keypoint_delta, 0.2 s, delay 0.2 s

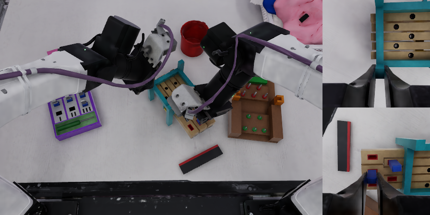R 102 585 226, -47 82 -32, -52 3 85, 14. L -26 600 335, 57 74 35, 55 -3 -83, 12. Camera 699, 1 92 40, 100 -1 0

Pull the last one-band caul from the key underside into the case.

R499480499490501515505500492 L499500501493500514506498495
